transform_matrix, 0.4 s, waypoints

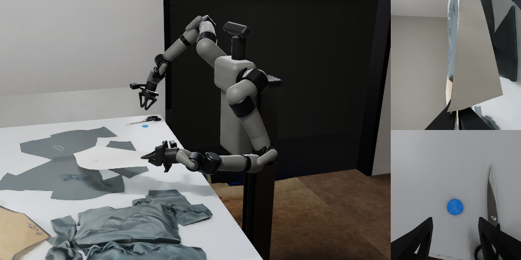R 299 -520 110, 37 5 -93, 14 -99 0, 50. L 498 179 136, 81 -57 -17, -16 8 -98, 1. Base. Camera 896 1673 806, -35 -87 -34, -93 37 0
right matrix: 0.918 0.138 0.372 0.299 0.128 -0.990 0.050 -0.520 0.376 0.002 -0.927 0.110; gripper: 0.050
left matrix: -0.572 -0.156 0.805 0.498 -0.820 0.076 -0.568 0.179 0.027 -0.985 -0.171 0.136; gripper: 0.001
base: 0.000 0.000 0.000

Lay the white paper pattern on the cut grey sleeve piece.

right matrix: 0.917 0.136 0.374 0.299 0.127 -0.991 0.049 -0.520 0.377 0.002 -0.926 0.110
left matrix: -0.841 -0.092 0.533 0.477 -0.541 0.149 -0.828 0.038 -0.003 -0.985 -0.175 0.112; gripper: 0.000
